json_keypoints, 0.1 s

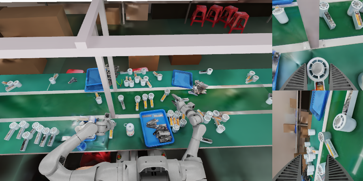R 663 -301 153, 88 29 -38, -36 -12 -93, 64. L 448 275 82, 51 -5 -86, -12 -99 -1, 61. Camera -121 78 1242, 63 -2 -78, -2 -100 1
{"right": {"points": [557.8, -335.2, 198.1, 678.4, -295.4, 191.9, 648.4, -305.7, 113.9]}, "left": {"points": [386.8, 281.8, 185.0, 443.3, 235.2, 81.7, 452.9, 315.2, 82.4]}}

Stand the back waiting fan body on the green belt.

{"right": {"points": [557.8, -335.2, 198.1, 678.6, -295.5, 192.4, 648.2, -306.0, 113.3]}, "left": {"points": [407.8, 247.5, 200.3, 469.3, 207.2, 99.3, 477.1, 276.5, 100.5]}}
